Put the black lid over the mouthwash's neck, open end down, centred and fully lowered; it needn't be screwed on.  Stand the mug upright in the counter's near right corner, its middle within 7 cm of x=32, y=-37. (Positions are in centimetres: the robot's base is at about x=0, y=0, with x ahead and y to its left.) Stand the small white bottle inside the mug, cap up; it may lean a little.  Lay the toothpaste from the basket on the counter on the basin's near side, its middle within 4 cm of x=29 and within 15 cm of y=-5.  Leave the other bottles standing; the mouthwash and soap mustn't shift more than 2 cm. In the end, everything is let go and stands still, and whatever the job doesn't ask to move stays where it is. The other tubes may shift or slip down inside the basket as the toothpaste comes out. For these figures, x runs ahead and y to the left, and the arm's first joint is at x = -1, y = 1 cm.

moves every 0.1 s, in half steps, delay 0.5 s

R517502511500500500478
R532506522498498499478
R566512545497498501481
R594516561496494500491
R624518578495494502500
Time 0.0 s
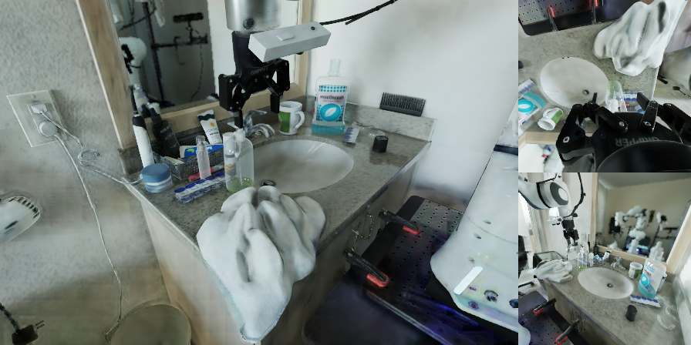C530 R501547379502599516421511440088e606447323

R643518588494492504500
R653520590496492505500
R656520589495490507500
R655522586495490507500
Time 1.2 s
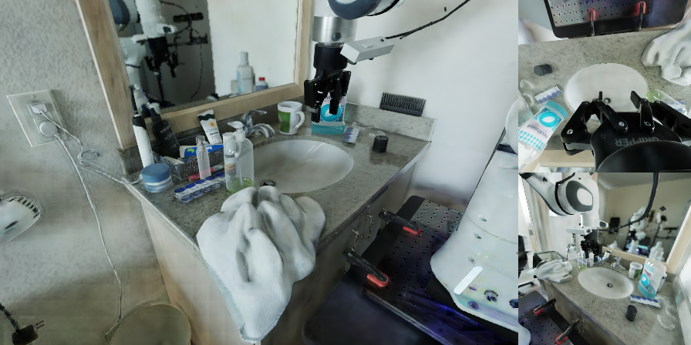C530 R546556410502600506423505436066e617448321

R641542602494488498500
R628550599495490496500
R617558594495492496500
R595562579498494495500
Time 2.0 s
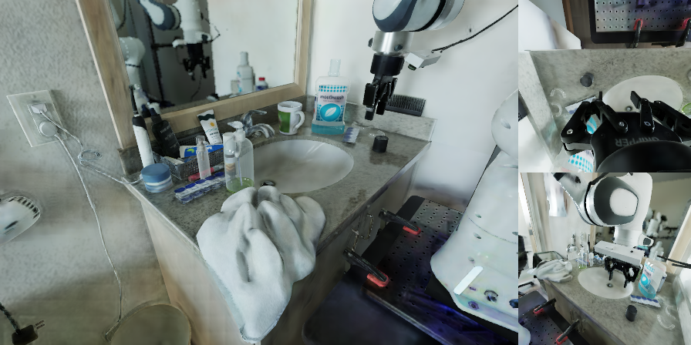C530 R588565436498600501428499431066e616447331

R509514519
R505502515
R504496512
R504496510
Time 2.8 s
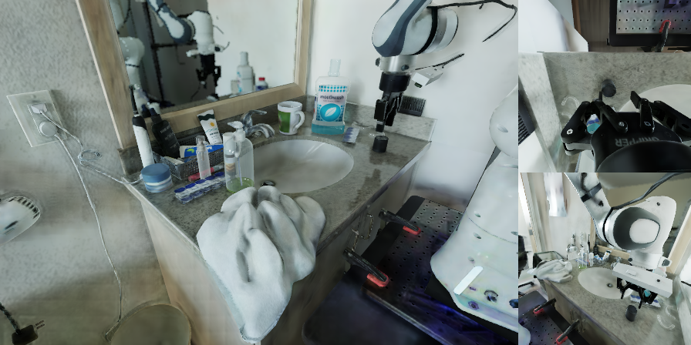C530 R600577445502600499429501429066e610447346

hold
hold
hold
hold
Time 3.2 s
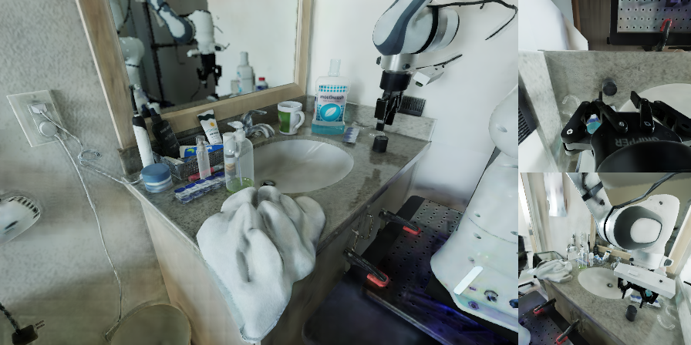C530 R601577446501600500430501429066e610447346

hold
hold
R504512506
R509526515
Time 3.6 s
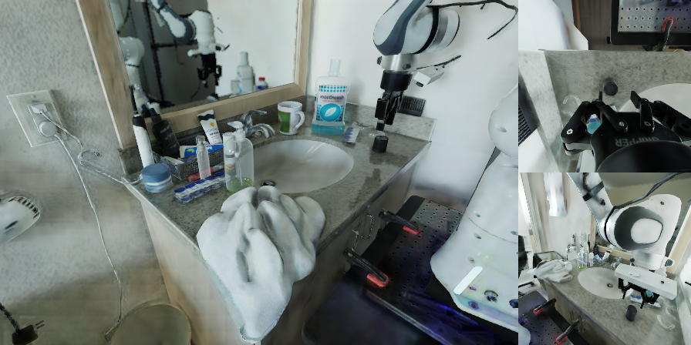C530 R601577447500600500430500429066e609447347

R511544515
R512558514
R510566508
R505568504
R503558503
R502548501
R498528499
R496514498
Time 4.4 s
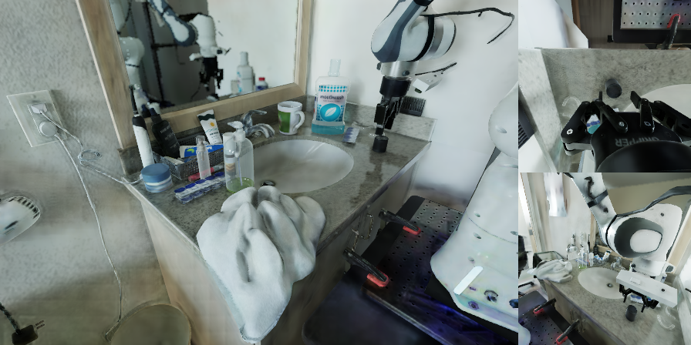C530 R602582448500600501430500429066e607448352

R494504500
R492498499
R492498499
R492498499
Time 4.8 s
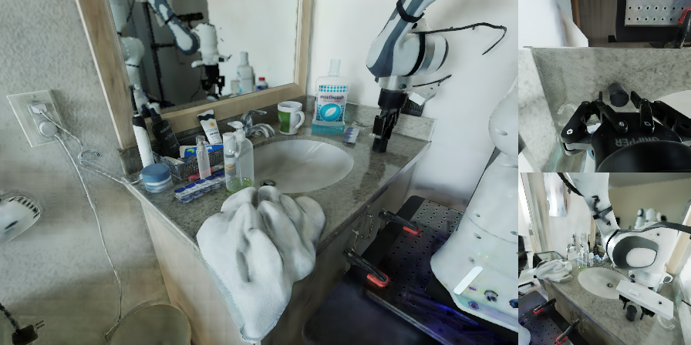C530 R603591449501600500430501429066e603450358

R492498499499500502460
R496498498499500502460
R498498499499500502460
R501498498500500500460
R501498498500500500460
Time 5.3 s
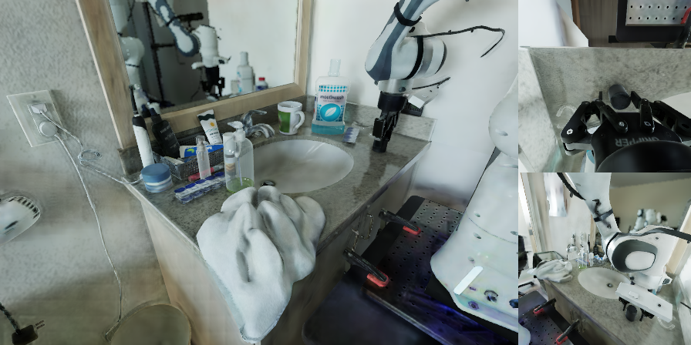C530 R603592449501600500430501429066e603451360

R501498498500500500460
R501498498500500500460
R501498498500500500460
hold
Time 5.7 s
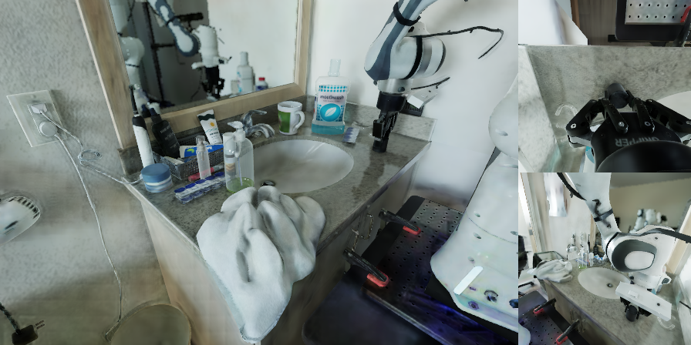C530 R602592449500600500430500429043e602451360

hold
hold
hold
hold
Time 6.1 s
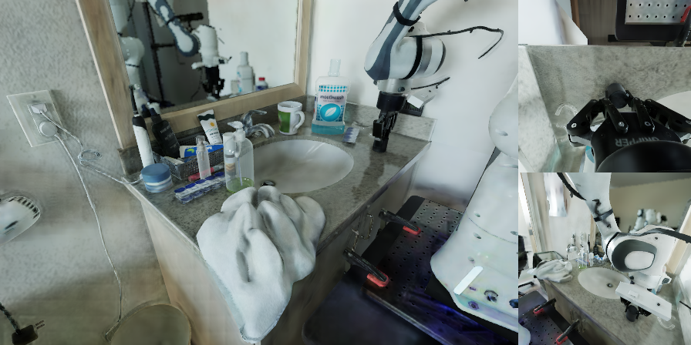C530 R603592449500600500430500429042e603450359

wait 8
R502500496
R502500496
R502500496
R500500496
R500500496
hold
R501478498
R500456500
R494414508
R489380517
R476348536
R467332549
R458328558
R453332565499506497490
R449338570497506497490
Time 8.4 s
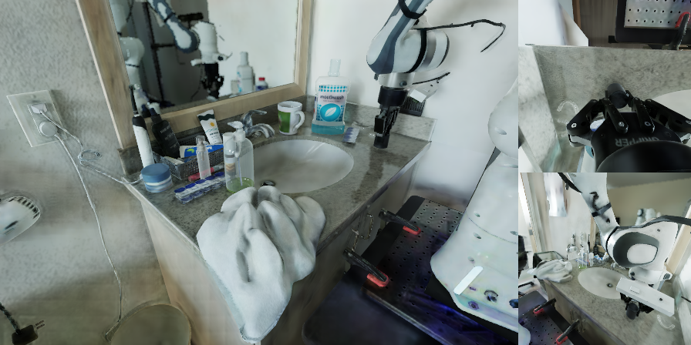C530 R602586449500600500431500427042e605449355

R448344574497506497490
R441348579497504497490
R434354585497504497490
R421376601496504498490
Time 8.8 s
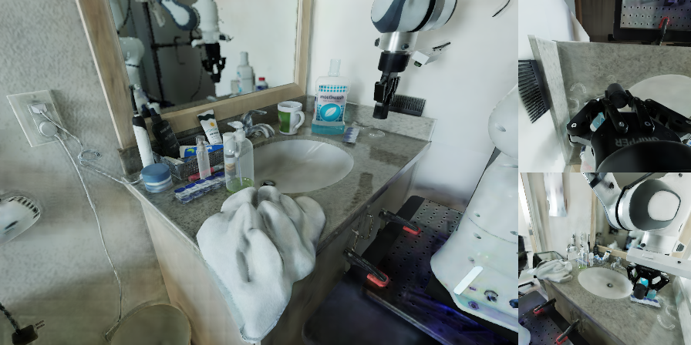C530 R598562454499600501431500427042e610447345

R407400619494506498490
R394444634494506500490
R386480643494504500490
R391514637492504499490
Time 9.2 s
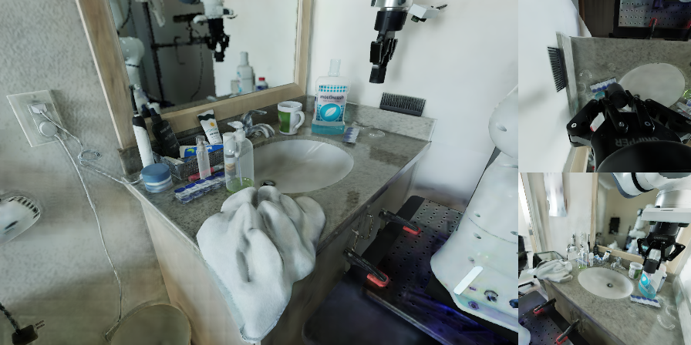C530 R593536462499600502431501427042e609447344

R397532626492504499490
R414538603494502500490
R428536585
R445528559
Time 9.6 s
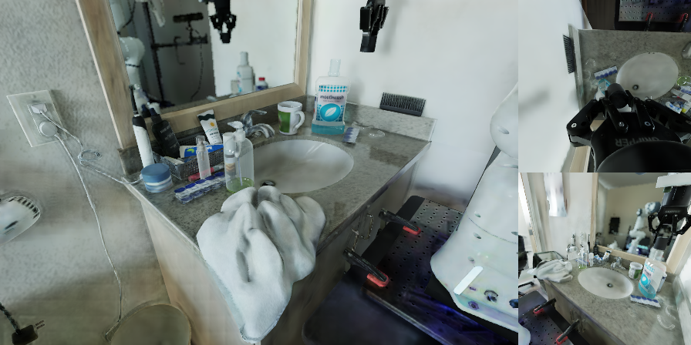C530 R585517474500600503431502428042e604449353

R455522540
R463518526
R464516520
R463518515
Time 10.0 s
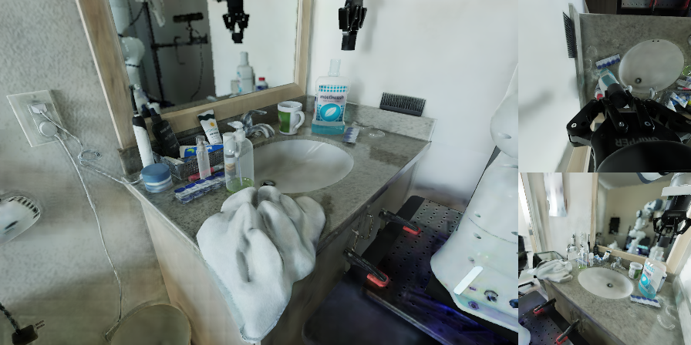C530 R575518488501600501431502428042e595455368

R462520514
R468522515
R479518513
R490510509
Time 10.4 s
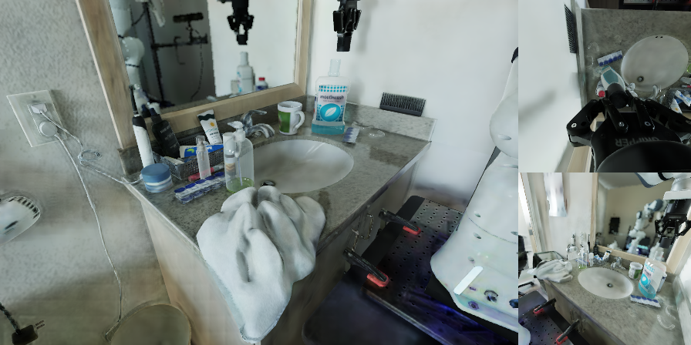C530 R574519492502600501431502428042e592458373

R497502503
R501494498
R504492495
R504494495
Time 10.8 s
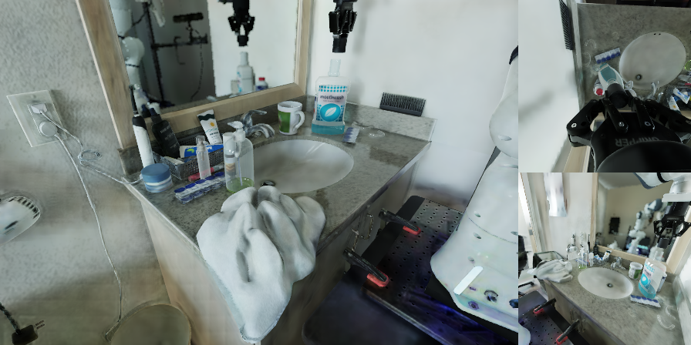C530 R570521493500600500430500428042e591459375

R504498495
R504500495
R502500494
R500500494
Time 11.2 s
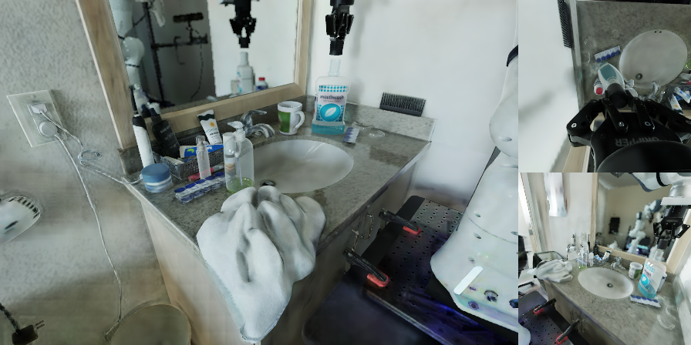C530 R568522495500600500430500428042e590460377

R500500494
R500500494
R500500494
R500502494
R500502494
R500502496
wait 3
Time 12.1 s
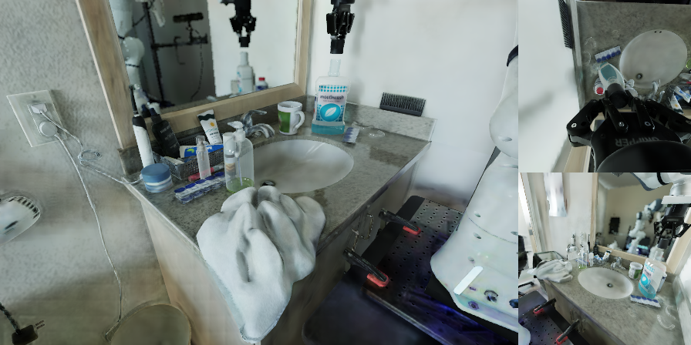C530 R569521495500600500430500429042e590460377

R497500503
R497500503
R497500503
hold
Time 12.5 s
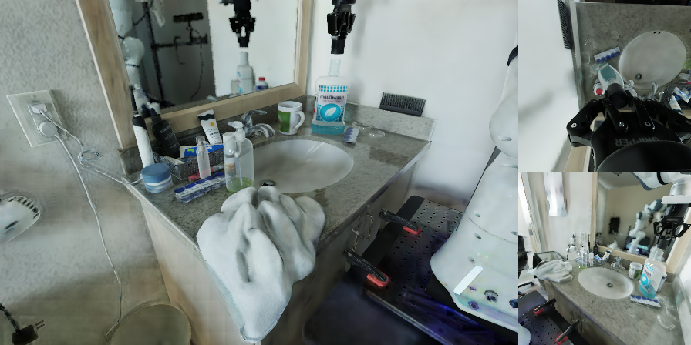C530 R569522494500600499430499429042e591460376

hold
R500500504
R500500504
R503506503
R504512502
R504516500
R505520498
R503520497
R503518497
R502518496
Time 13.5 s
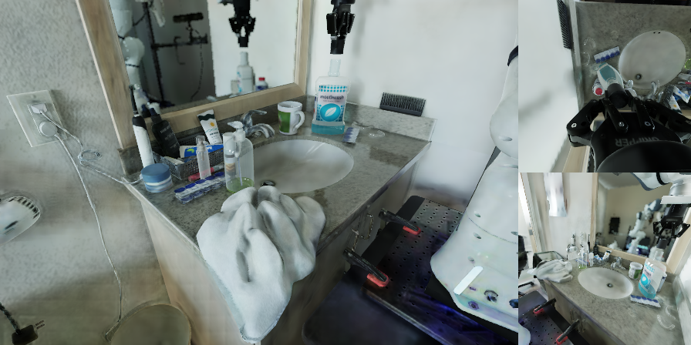C530 R569522494500600499430500429042e590460376

R502518496
R502516496
R501516498
R501518498
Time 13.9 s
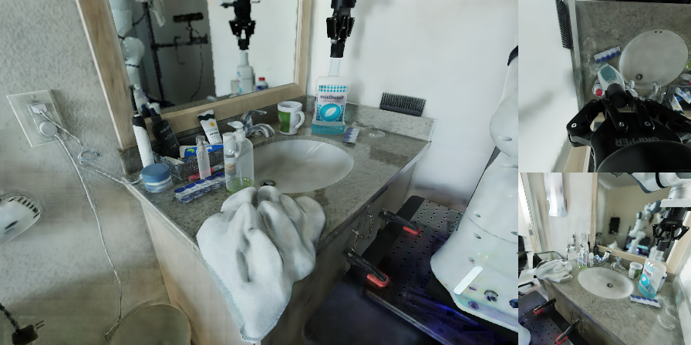C530 R569525494500600499430499429042e591460376

R501516498
R501518498
R501518498
R501516498
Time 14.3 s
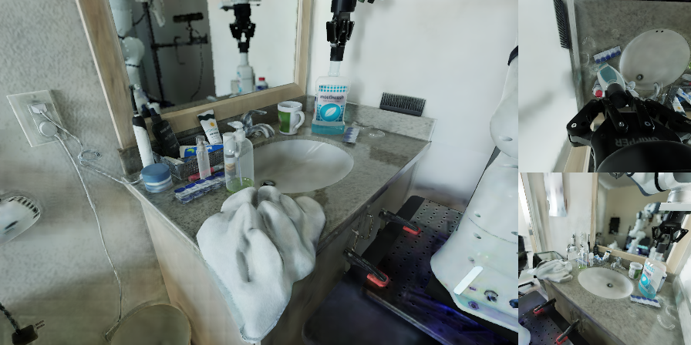C530 R569527494500600499430499429042e591459376

R501516498
R501518498
R503516499
R503518499
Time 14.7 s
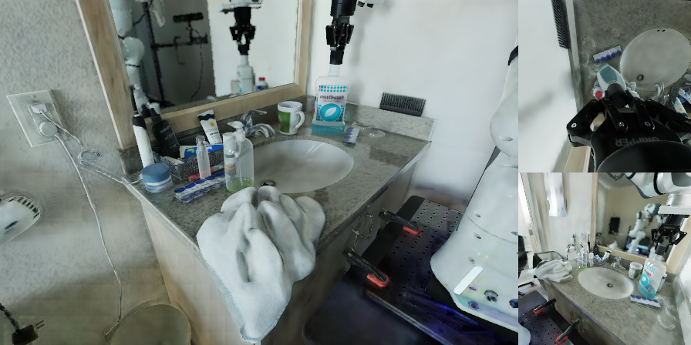C530 R569530494500600499430499429042e590459376

R503518499
R501516498
R501510498501500498519
R501504498501500498519
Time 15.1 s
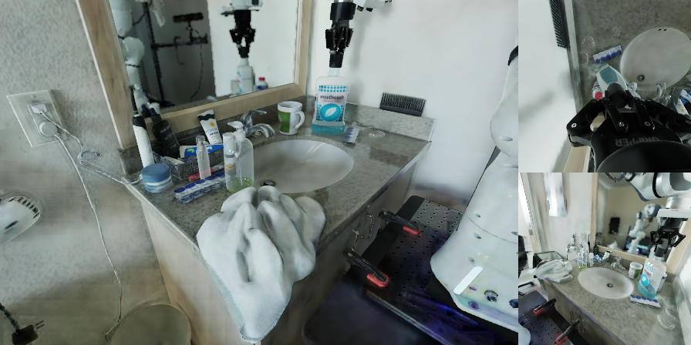C530 R569533494500600499430499429042e590459376

R503502499501500498519
R502500501501500498513
hold
hold
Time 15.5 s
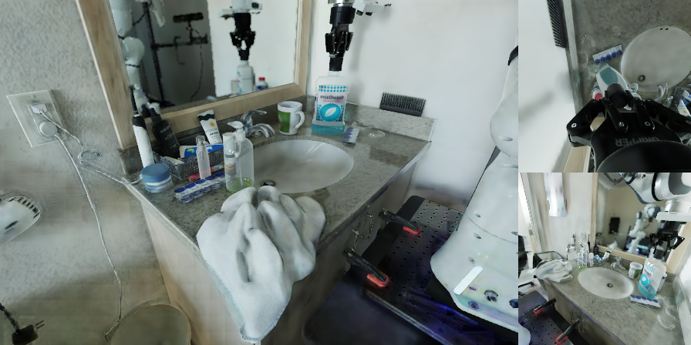C530 R569535493500600499430499429042e590459376

hold
hold
hold
hold
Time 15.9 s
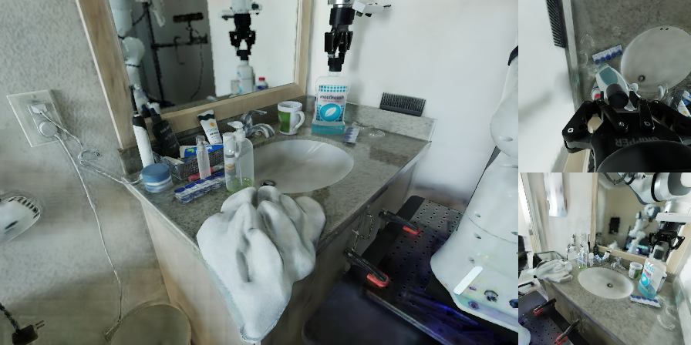C530 R569536493500600499430499429061e590459376

hold
hold
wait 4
R500476500
R500452500
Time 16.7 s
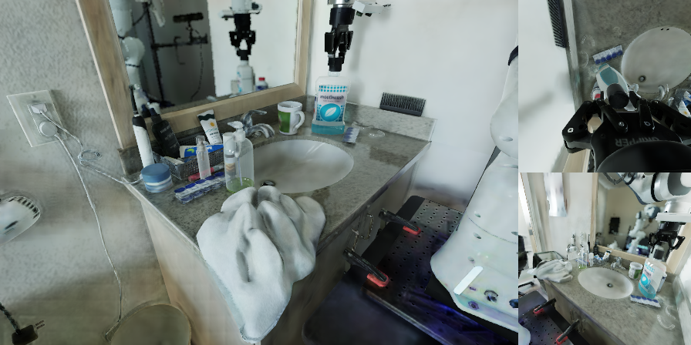C530 R569536493500600500430500429061e590459375

R496430498
R493414497
R464432492499504497500
R437456491500508494500
R392486483502514490500
R360504478504520486500
R341530477507524483478
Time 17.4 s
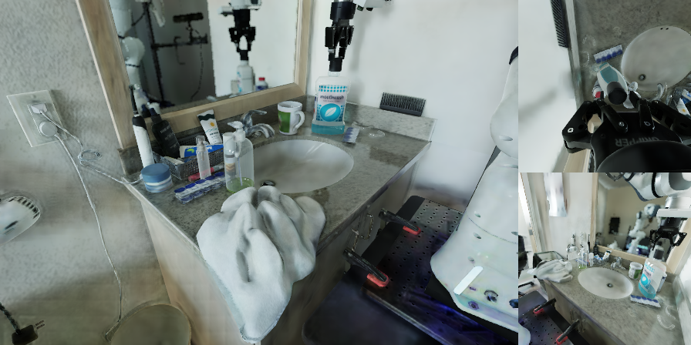C530 R569530494500600501430501429061e591459374

R336552483510526482477
R356596496508518486480
R381632505504512491490
R417654511500506494500
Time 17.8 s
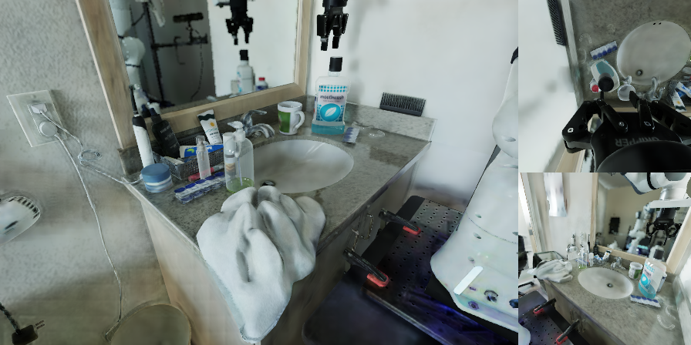C530 R559523491501600504426504433061e589458373

R446660514500504496500
R465640511
R473620508
R478588506
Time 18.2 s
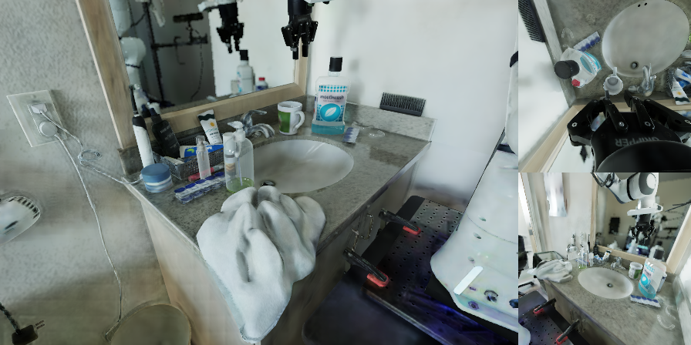C530 R534530485508599508420511441038e581460372

R482564506
R491538507
R497522507
R501512509
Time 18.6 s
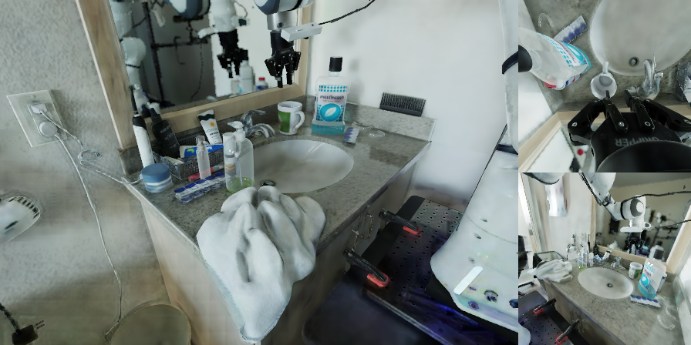C530 R524552485510599508420513442038e574465376

R501510509
R501510509
R501510509
R501510509
